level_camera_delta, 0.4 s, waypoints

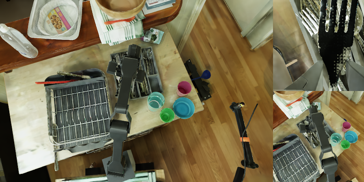R -66 950 377, -27 94 23, 94 31 -17, 15. Camera 1086, 0 96 29, 100 0 0

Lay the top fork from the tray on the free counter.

R494448488508500499485
